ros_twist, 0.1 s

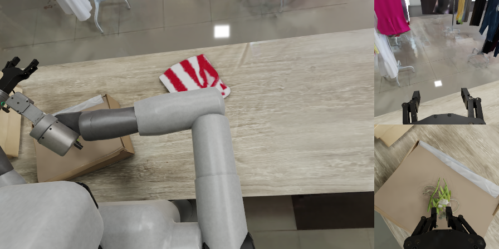R 308 242 221, 27 51 -82, 82 -57 -9, 17. L 563 412 226, 93 -25 -27, -25 -97 5, 72. Camera 124 -220 865, 26 11 -96, -3 -99 -12

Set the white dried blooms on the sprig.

right_twist: {linear: {x: 0.024, y: 0.045, z: -0.040}, angular: {x: 0.00, y: 0.00, z: 0.00}}
right_gripper: {position: 0.012}
left_twist: {linear: {x: 0.000, y: 0.000, z: 0.000}, angular: {x: 0.00, y: 0.00, z: 0.00}}
left_gripper: {position: 0.072}
